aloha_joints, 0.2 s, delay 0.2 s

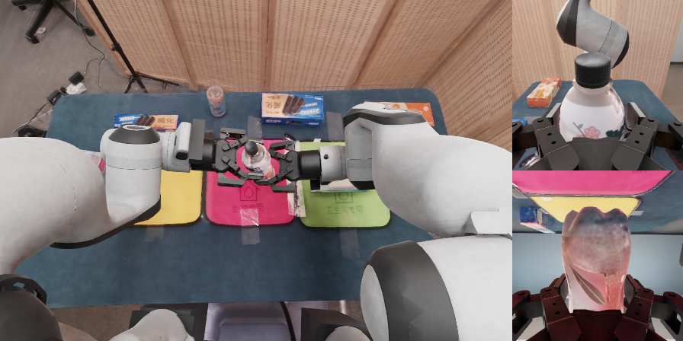R joints 30 22 -26 -134 90 91 -19, 442 23 170, -9 98 -18, -100 -9 0, 61. L joints -24 4 25 -145 -88 99 102, 438 24 241, 7 -98 -19, -100 -7 1, 73. Camera 193 17 838, 34 2 -94, 8 -100 1
[-0.420, 0.078, 0.441, -2.523, -1.531, 1.735, 1.789, 0.86, 0.519, 0.392, -0.445, -2.341, 1.571, 1.591, -0.336, 0.72]

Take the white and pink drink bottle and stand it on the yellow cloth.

[-0.420, 0.092, 0.439, -2.526, -1.563, 1.730, 1.836, 0.26, 0.519, 0.391, -0.445, -2.341, 1.574, 1.593, -0.335, 0.25]
